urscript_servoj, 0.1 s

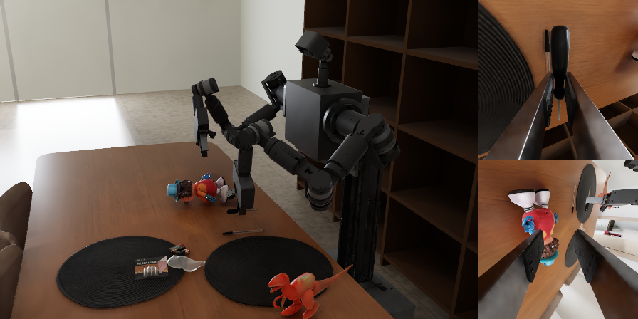R joints 151 -92 76 87 62 -108 61, 434 -149 190, 11 76 -65, 9 64 76, 34. L joints -146 -70 148 -97 -69 96 -55, 411 218 92, -5 -29 -96, -16 -94 29, 11. Camera 946 1679 845, -32 -88 -34, -94 34 0
servoj([2.6419, -1.6107, 1.3331, 1.5178, 1.0765, -1.8775, 1.0616]) # right
rq_move(153) # right
servoj([-2.5486, -1.2215, 2.5854, -1.6987, -1.2061, 1.6766, -0.9652]) # left
rq_move(222) # left

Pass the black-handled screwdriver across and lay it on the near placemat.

rq_move(154) # right
servoj([-2.4991, -1.1749, 2.5721, -1.7471, -1.0921, 1.8041, -0.9341]) # left
rq_move(255) # left
